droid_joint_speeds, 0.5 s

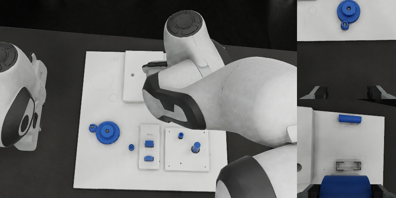R joints 13 32 3 -115 -14 144 70, 574 -95 85, 0 -12 -99, 5 -99 12, 58. L joints 24 13 -21 -143 11 155 127, 466 261 118, 0 0 -100, -100 -2 0, 48. Camera 147 -15 1021, 38 2 -92, 5 -100 0

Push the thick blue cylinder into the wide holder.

[0.02, 0.10, -0.03, 0.02, -0.02, 0.08, 0.02, 0.40, 0.00, 0.00, 0.00, 0.00, 0.00, 0.00, 0.00, 0.36]
